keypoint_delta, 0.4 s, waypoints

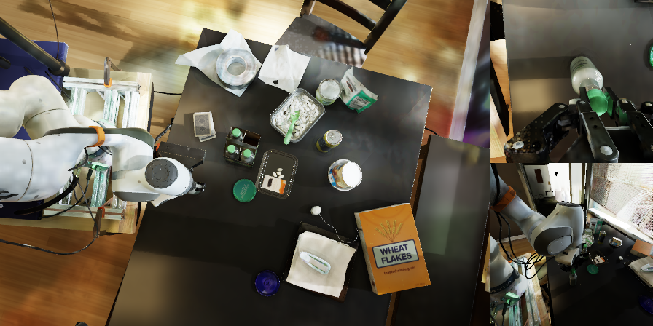R -187 1051 66, 0 100 -1, 98 0 -20, 25. Camera 1207, 0 99 13, 100 0 0

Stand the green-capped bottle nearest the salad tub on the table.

R502499503481500507522500499
